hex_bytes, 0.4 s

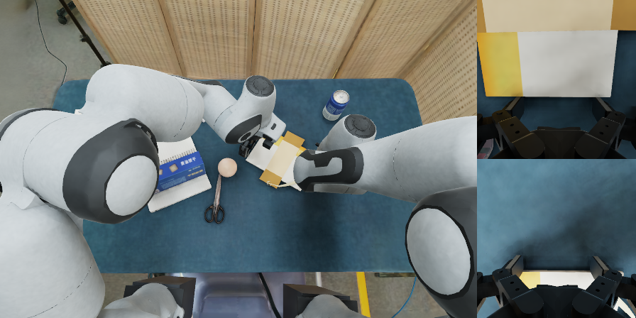R 265 825 279, -2 100 1, -52 0 -85, 85. L 54 825 381, 0 100 -1, -53 -1 -85, 85. Camera 839, 1 93 37, 100 -1 0

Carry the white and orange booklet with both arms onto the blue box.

7F77FD6A58008008000008027FB6AD800800800017
